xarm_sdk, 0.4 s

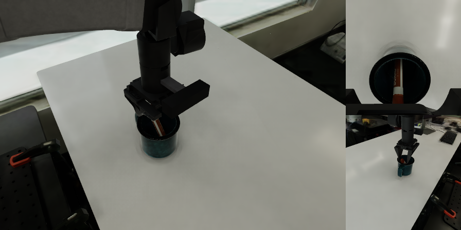R 423 16 115, -4 -8 -100, -99 -11 5, 47. Camera 260 -305 504, 39 52 -76, 81 -58 3
arm.set_servo_cartesian([423.1, 16.1, 114.7, 177.2, -4.5, -83.6])
arm.set_gripper_position(542)

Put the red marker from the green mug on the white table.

arm.set_servo_cartesian([431.8, 13.8, 106.4, 178.8, -5.0, -84.1])
arm.set_gripper_position(546)
